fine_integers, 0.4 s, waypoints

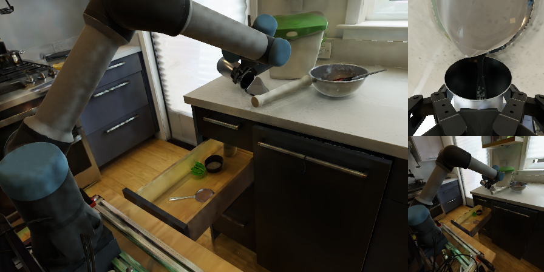R 834 75 49, 30 56 -78, -95 29 -15, 68. Camera -89 -564 438, 62 61 -50, 65 -75 -12
83371,7515,4923,-15398,19618,3593,6818

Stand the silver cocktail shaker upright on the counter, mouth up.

85219,13402,5040,-15401,19598,3561,2815
